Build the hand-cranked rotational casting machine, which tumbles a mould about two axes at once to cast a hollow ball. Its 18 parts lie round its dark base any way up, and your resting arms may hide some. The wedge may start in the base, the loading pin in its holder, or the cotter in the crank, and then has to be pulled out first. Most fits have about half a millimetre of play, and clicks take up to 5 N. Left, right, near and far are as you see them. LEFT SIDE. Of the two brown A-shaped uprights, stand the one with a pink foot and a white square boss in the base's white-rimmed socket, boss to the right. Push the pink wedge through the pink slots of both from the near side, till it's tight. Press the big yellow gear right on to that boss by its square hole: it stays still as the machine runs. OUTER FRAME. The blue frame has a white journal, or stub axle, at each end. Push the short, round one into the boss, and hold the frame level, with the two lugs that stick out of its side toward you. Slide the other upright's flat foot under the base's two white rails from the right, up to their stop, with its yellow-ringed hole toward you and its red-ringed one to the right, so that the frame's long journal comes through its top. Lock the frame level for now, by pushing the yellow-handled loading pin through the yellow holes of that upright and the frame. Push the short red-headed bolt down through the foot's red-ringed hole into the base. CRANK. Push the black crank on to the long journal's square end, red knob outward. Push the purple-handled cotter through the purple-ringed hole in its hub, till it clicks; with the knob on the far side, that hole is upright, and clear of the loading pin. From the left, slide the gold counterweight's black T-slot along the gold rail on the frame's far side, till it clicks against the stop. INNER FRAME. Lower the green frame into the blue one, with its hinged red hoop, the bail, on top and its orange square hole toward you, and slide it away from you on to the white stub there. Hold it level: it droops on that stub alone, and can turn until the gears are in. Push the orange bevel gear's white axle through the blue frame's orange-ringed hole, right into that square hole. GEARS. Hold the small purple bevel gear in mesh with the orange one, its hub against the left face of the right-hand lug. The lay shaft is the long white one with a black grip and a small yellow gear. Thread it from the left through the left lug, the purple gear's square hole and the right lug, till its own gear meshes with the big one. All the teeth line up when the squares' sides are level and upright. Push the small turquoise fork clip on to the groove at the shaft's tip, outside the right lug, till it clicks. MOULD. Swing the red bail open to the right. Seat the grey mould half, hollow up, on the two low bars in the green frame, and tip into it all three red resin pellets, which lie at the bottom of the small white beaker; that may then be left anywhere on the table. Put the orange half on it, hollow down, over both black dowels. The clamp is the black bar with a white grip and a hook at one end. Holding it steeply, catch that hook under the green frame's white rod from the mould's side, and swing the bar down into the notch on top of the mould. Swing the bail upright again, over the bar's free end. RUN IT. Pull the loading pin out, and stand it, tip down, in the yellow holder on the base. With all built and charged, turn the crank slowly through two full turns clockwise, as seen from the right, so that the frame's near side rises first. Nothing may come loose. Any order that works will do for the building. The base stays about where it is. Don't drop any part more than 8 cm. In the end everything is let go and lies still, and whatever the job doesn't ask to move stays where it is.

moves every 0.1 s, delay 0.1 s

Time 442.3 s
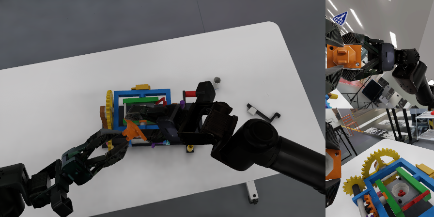C568 R478709324421559519546576453050e604679269 L478703315585477548546576454034e381679230

L505498502
L505499502
L504499501
L502499499
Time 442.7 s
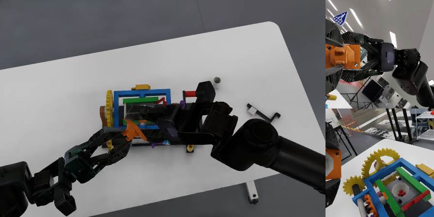C568 R478709324421559519546576453050e604679269 L480703316585477548546576454034e381679231

L501499499500500500476
L500500500500500500476
L500500500500500500482
R498500498 L500500500500500500487
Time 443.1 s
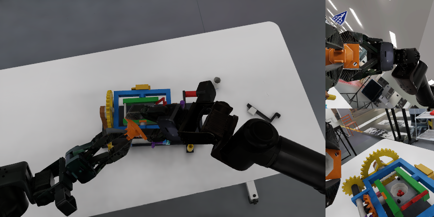C568 R478709324422559519545576453050e604679269 L480703316585478548546576453024e381679231

R499500499 L500500500500500500487
L500500500500500500487
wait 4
R499500499499499500514
R499500499499499500510
R500500500500500500507
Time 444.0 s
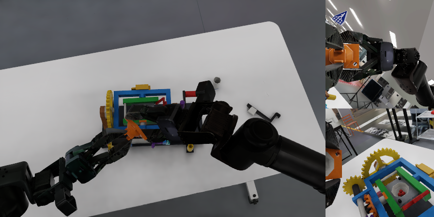C568 R478709324421559518546575453054e604679269 L480703316585478548546576453024e381679231

R502500503
R501500502
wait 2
R505496500
R510492498
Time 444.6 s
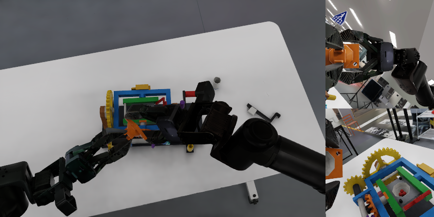C568 R478709324421559518546575453059e604679269 L480703316585478548546576453024e381679231

R512491497
R512491496e506503490
R516488495e508502487
R518485494
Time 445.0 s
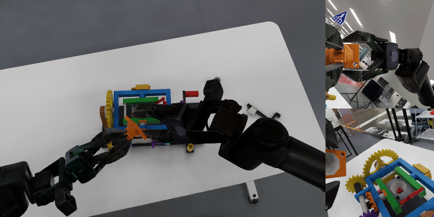C568 R483705323422559518546575453059e607678266 L480703316585478548546576453024e381679231

R516489495
R511493497
R504497497e500506495
R501498499e497509496
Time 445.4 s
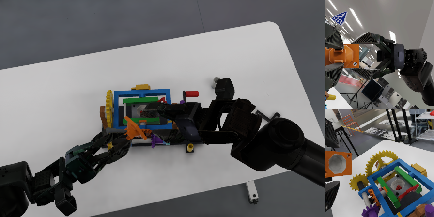C568 R489701322422559518546575453059e611675263 L480703316585478548546576453024e381679231

R498499498
R499500499
hold
hold
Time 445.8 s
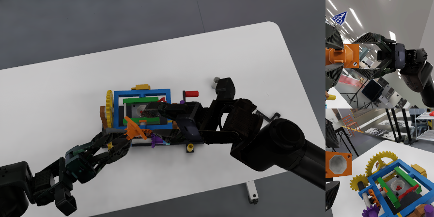C568 R489701322421559518546575453059e611677262 L480703316585478548546576453024e381679231

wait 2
R509506503500503500485
R519512507500506500485
R527518510499510499488 L501502504497501503490
R530520511499513499494e514497477 L502504509494503505490
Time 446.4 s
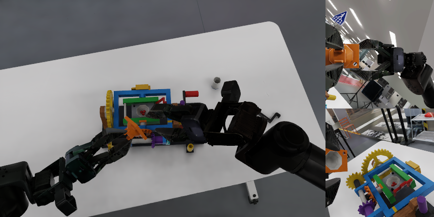C568 R493704324422559523542576450047e613676259 L480703316585479548545575452024e381679231

R522515506499509499500e508502481 L501502508496502504490
R522515505499509500500 L501503509494503506490
R527516510500512500500 L503506510490504509490
R523517507500509499500 L502501510493503507490
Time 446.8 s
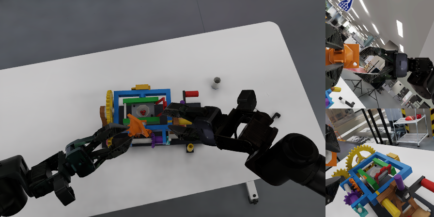C568 R503709328427559534534575444044e618674252 L481705320589491545537573443024e381676233

R516513504500505500500 L503502508492503508490
R515510505500504500500 L503506510488504511490
R511507503 L502502511488504512490
R504503501 L502501511488503512490
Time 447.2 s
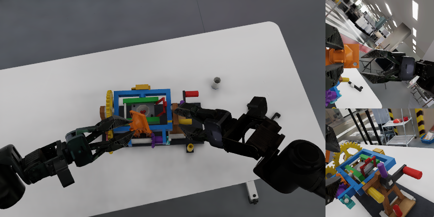C568 R509714330430559540530575441044e621670248 L482708324591510541525567430024e380671235

L503502510487503512490
Re502493502 L503501509487503512490
Re502492503 L503500510488503512490
R502499501 L504500510488502512490
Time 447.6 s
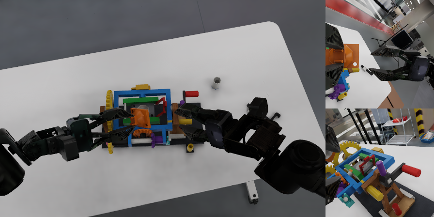C568 R510715330430559540530575441044e622669248 L483710328589533533511553416024e379665239

L503501510488501513490
L503500509488502513490
L503500510489501513490e514489523
L502501512489500514490e517489525
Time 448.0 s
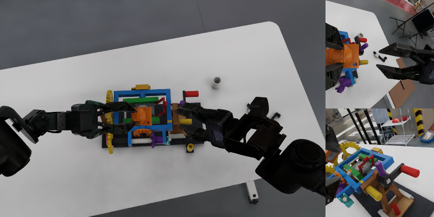C568 R510715330430559540530575441044e622668248 L484712331581555522501536407024e383659248

L503500512489499513490
L503499513489499513490
L502501513489499514490
L501502513489498515490
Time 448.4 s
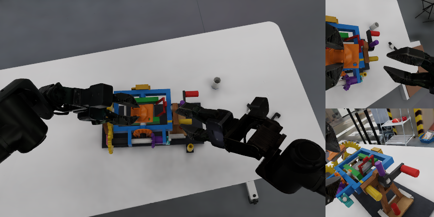C568 R510715330430559540530575441044e622667249 L485714335568572511496518402024e392654259

L501503513490498515490
L501503514490498515490
L501504515490497515490
L501505517491497516490
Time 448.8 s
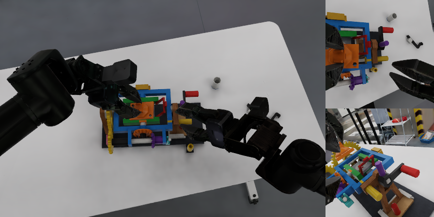C568 R510715330430559540530575441044e622667249 L486716339552586498496500400024e406647270

L500508515492497515490
L500510513493497513490
L499510511495497510490
L498508507498498505490
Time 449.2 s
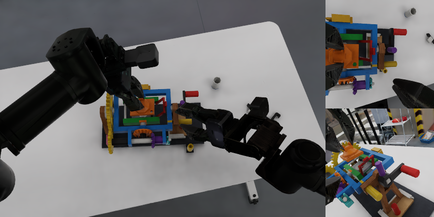C568 R510715330430559540530575441044e622667249 L487720343535593488500487401024e424643278

L497507504
L497508501
L498509500e500510500
L499508501e500511500
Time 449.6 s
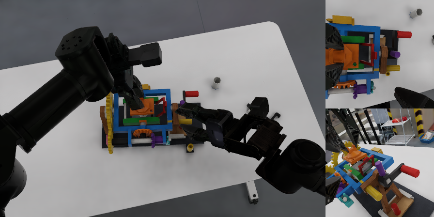C568 R510715330430559540530575441044e622667249 L486723345532594488502487401024e429645279

L501507499
L500504500
hold
hold
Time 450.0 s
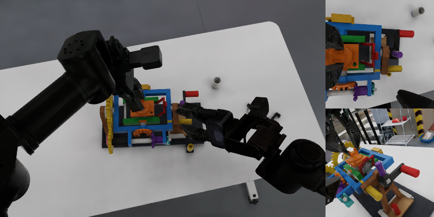C568 R510715330430559540530575441044e622667249 L486725344533594487502486401024e429647279

hold
L499499501
L499500501
hold
L499501500
L500502500
L500503500500500501490
L500503500
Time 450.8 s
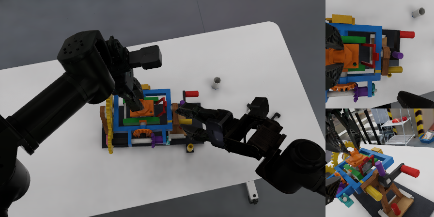C568 R510715330430559540530575441044e622667249 L486725345532594488502486401024e429647279

L500504500
L499504500499500501490
L500504500
L500504499
